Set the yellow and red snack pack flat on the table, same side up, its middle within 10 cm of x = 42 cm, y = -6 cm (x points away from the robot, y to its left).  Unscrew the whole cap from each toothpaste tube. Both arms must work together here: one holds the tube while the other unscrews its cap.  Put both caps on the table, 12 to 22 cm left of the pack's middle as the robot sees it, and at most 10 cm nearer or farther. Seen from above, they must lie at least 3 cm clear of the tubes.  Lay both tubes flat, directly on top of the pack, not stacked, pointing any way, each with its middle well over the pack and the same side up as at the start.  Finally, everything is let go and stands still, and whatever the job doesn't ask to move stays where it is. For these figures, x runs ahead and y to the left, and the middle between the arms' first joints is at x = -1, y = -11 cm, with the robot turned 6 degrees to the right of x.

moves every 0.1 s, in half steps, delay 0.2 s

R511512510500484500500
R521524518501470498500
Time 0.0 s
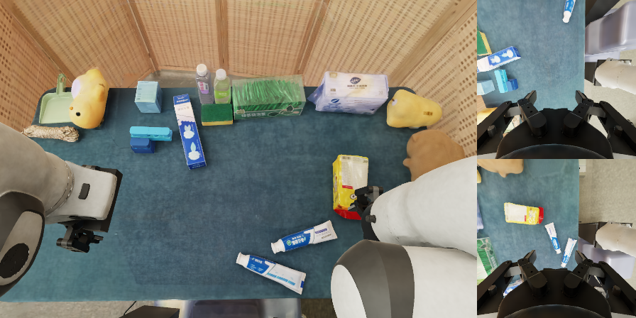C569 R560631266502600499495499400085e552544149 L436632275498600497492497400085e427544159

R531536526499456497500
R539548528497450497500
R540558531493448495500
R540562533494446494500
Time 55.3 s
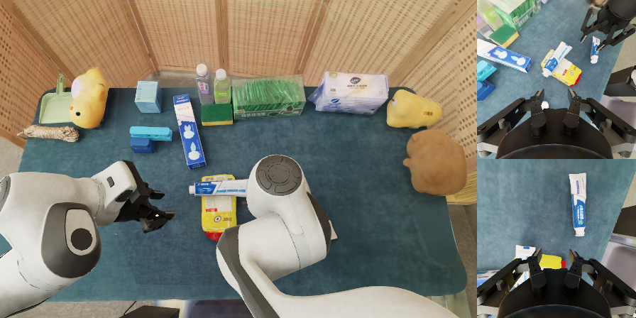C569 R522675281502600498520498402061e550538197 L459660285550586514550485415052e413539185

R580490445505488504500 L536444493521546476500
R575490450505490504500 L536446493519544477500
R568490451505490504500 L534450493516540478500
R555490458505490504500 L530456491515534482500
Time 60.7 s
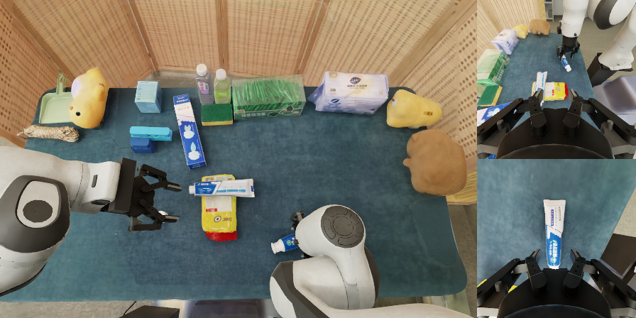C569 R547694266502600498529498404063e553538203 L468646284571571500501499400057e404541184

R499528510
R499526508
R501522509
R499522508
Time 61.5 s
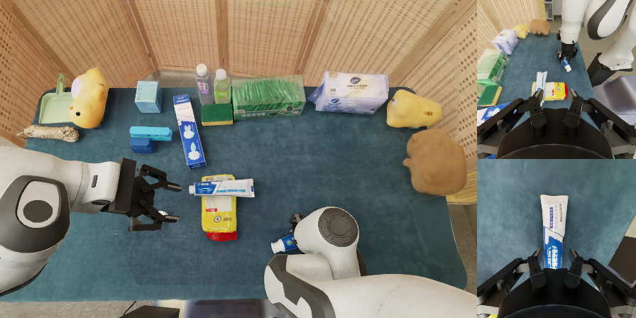C569 R547701266501600498530498405060e549542213 L468646284571571500501499400057e404541184

R504502508
R504498508505502504500
R504496508505502504500
R504496508
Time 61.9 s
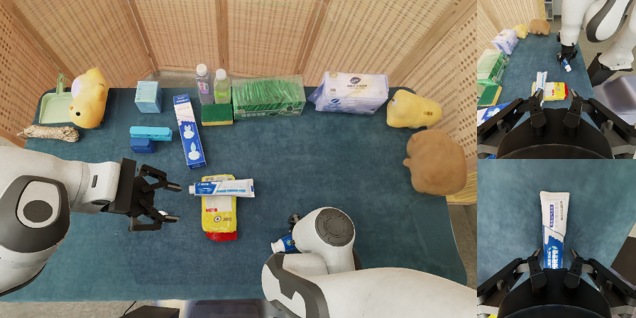C569 R547702266501600498530498405060e549542214 L468646284571571500501499400057e404541184

R504496506
R504498501
hold
hold
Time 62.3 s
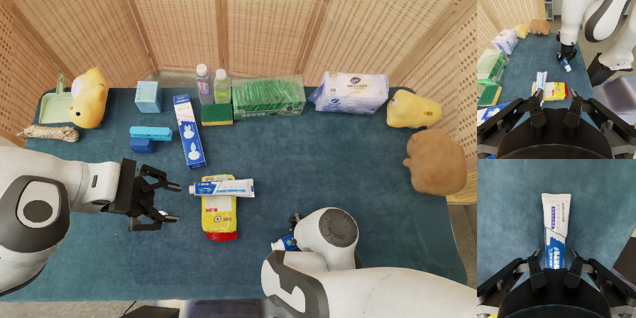C569 R547702267500600500529500404060e549542214 L468646284571571500501499400057e404541184

hold
hold
hold
hold
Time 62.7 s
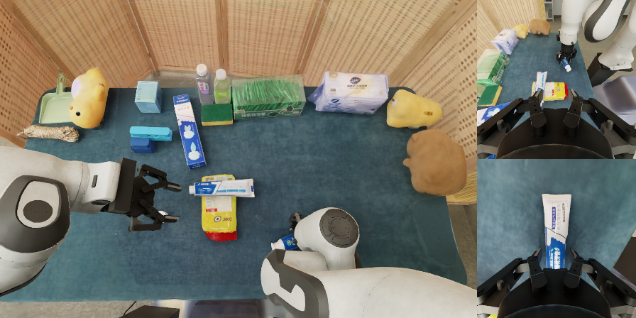C569 R547702268500600500529500404060e549542214 L468646284571571500501499400057e404541184

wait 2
R501500498500500500460
R501498498500500500460
R500498500500500500460
R500498500500500500460
R500498500500500500461
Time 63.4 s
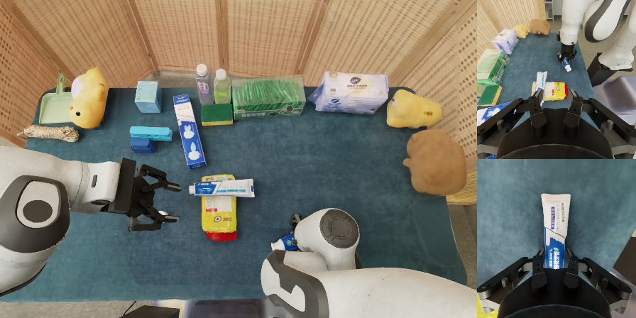C569 R547702267500600500529500404039e549542214 L468646284571571500501499400057e404541184

R500498500500500500461
R500498500500500500462
hold
hold
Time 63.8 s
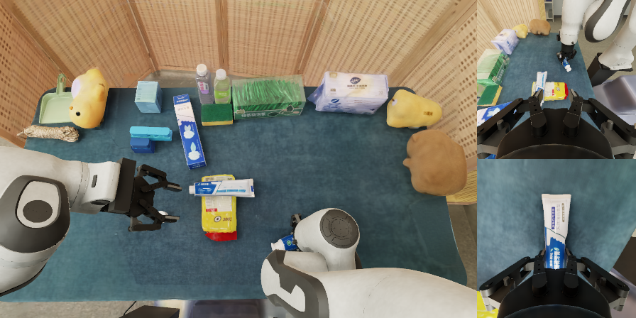C569 R548702267500600500530500404038e550541212 L468646284571571500501499400057e404541184

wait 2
R498468499
R498438499
R496422499
R482398504500504506490
R468384508500506513490
R469400504501506511490
R452408511500510519490
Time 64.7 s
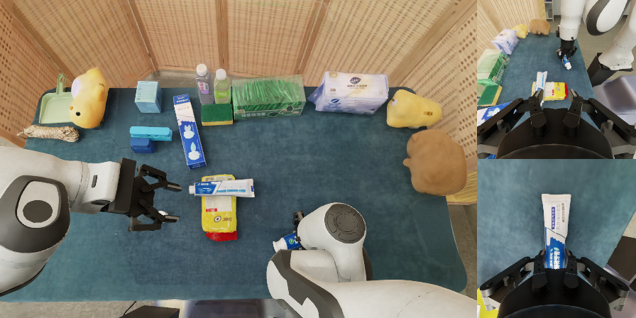C569 R547693268498600498529499404038e552539204 L468646284571571500501499400057e404541184

R437418516497514527490
R440436515495512526490
R432440525496510530490 L506498500
R426442531494512536490 L513498500
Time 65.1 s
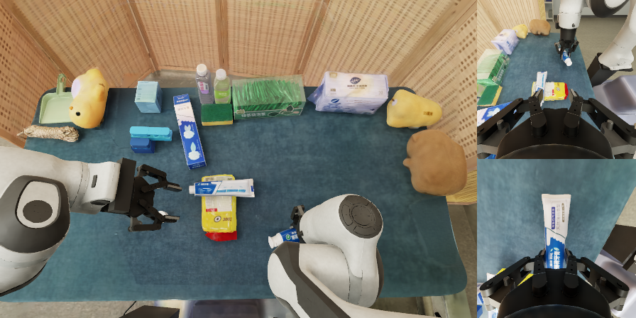C569 R541683270488599499524502403038e556537193 L468646284571571500501500400057e404541184

R430448531495512534490 L515498501
R422444535494512536490 L527496503
R417440537493512538490 L539494505
R424444531494510536490 L543494504
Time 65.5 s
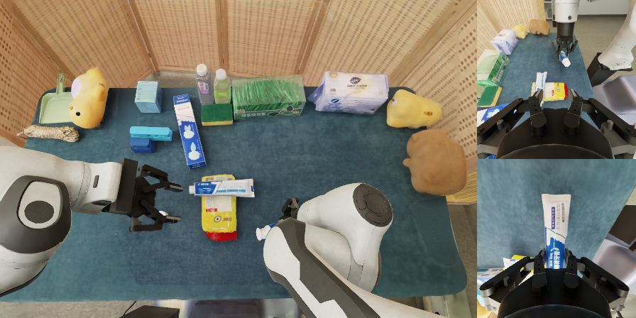C569 R531677274471596498515503401038e557537192 L470646283570571500500500400057e405541184

R422442535493510538490 L559494506
R425444533494510536490 L566492506
R428448532494510536490 L568494506
R447460526493506525490 L553498506
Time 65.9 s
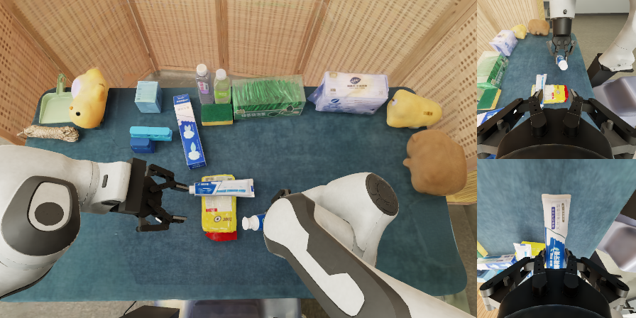C569 R521671278456590499509503400038e557537192 L475645284570572500500500400057e405541184

R454466524495504521490 L548500508
R456472523493504519490 L545500509
R457474521493504519490 L545502511e529490527
R461478520494502517490 L543502511e531488528
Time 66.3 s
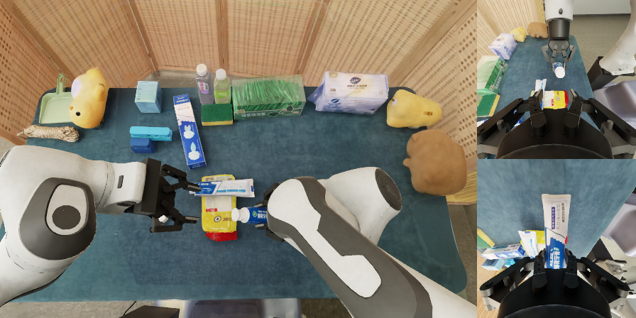C569 R514666281445584501503503400038e557537192 L481643283570571500500501400057e406540185

R466480520495502515490 L538506513
R470482519495500513490 L531510515
R470482519495500513490 L528512516
R471482517495500513490 L530512517
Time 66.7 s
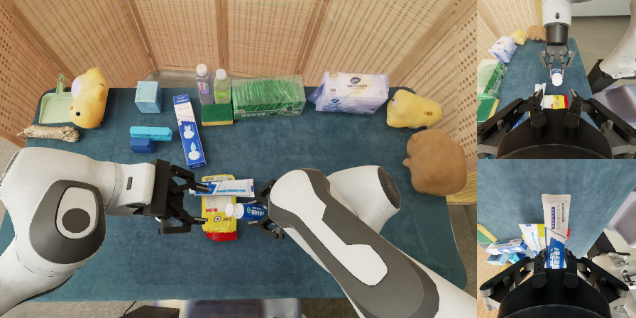C569 R511664282441580501501502400038e557537193 L485642282571570500500501400057e406540185

R471482517495500513490 L532510517
R476484515497500509490 L530510519
R478488514495498507490 L525510519
R483490511496498505490 L523510520
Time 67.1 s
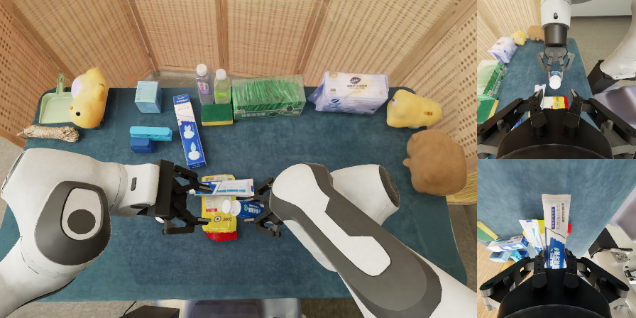C569 R509663283438578502499502400038e557537194 L487642282571571501500501400057e407540186

R483490511496498505490 L521510520
R484490509496498505490 L521510520
R484490509496498505490 L517512519
R488492511 L510512514
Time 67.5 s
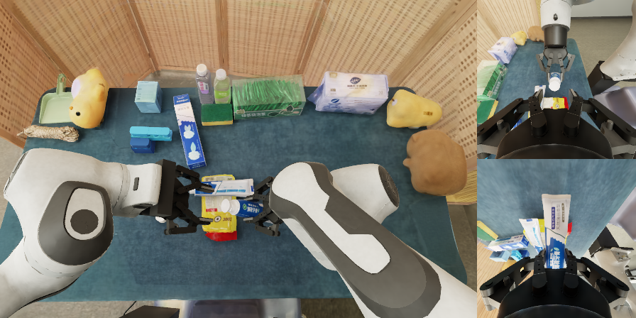C569 R508663283437578501499501400038e556537194 L489642283571570501501500400057e408539188

R491494507 L503512510
R496498505 L498508506
L496502501
L495498496
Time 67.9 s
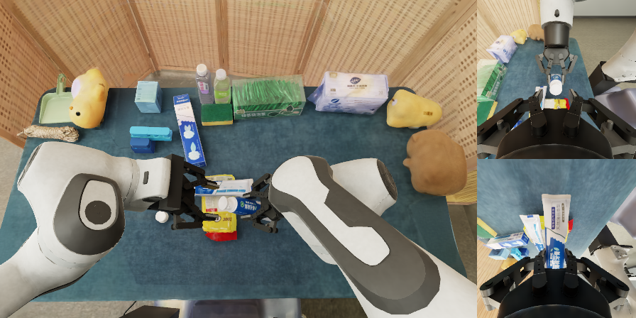C569 R507662285436577500501500400038e556537196 L490644285570572500501499400057e411539190

L498494495
R501498496 L498494493
R501498496 L498494493
R501498496 L501494492
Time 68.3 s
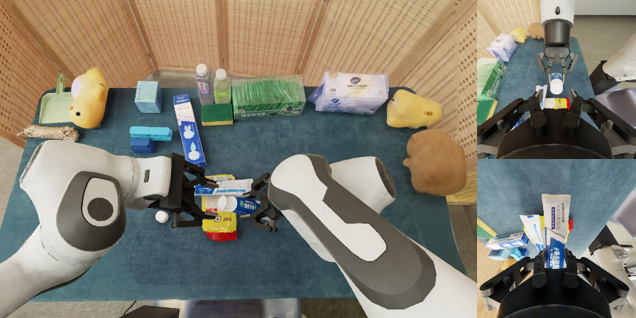C569 R507662285436577500500500400038e556537196 L490644286570572500501499400057e411538191

R501498496 L501494492
R501498496 L501494492
R501498496 L501494492
R501498496 L501496492
R501498496 L499498491
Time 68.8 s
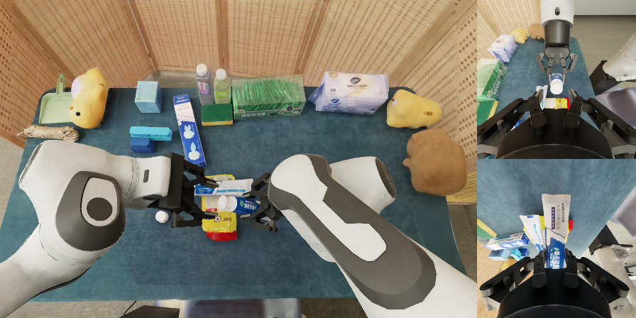C569 R507662285436577500500500400038e556537196 L490644286570571500501500400057e411538191

R501498496 L499500491
R501498496 L498502495
hold
R501498496
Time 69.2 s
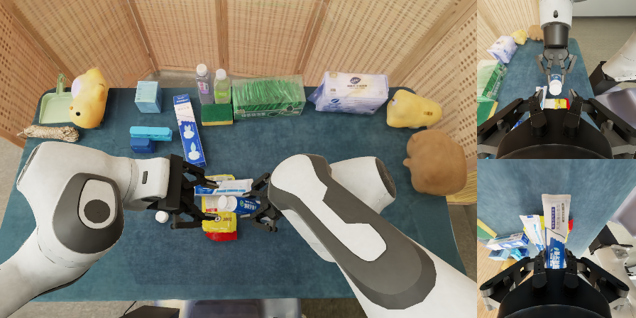C569 R507662285436577500500500400038e556537196 L490643284571571500500500400057e410539190

R501498496
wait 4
R500496500
L509510503
L518518504
L524524504
L526532505
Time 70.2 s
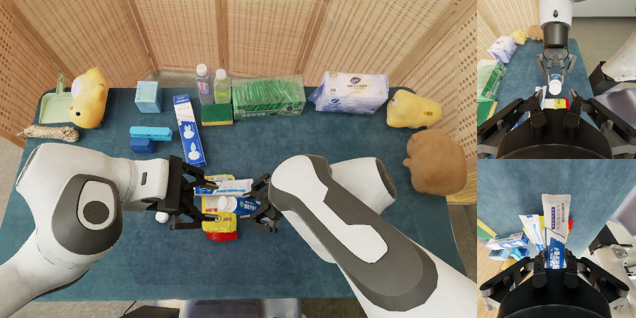C569 R507662285436577500500500400038e556537196 L490643284571570500501499400057e410539190

L523536508
L519538513
L516536516502500505500
L515534518502500505500
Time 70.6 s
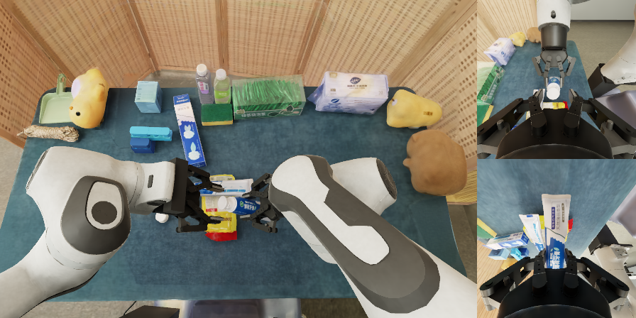C569 R507662285436577500500500400038e556537195 L494646283572569499500499400057e411538192

L514532520502498505500
L512526521502498505500
L509520522504498508500
L507516522504498508500
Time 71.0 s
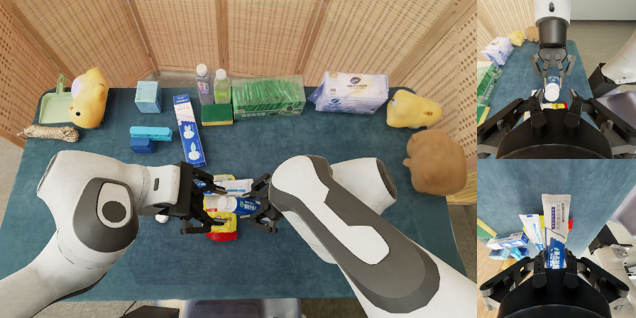C569 R507662285436577500500500400038e556537195 L495648282573569499499499400057e413538194

L507512523502498505500
L505512521502498505500
L505512521502498505500
L506512519
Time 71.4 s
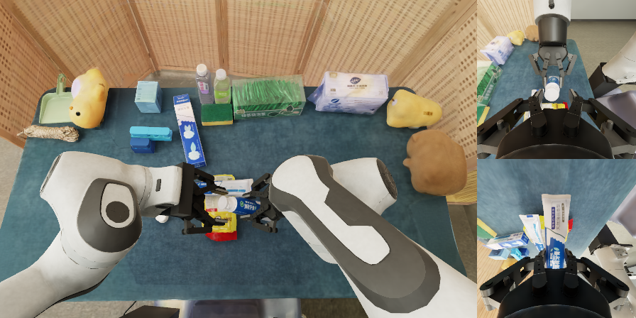C569 R507662285436577500500500400038e556537195 L495648283572569499500499400057e414538195

L506512515
L504508508
L501504504
hold
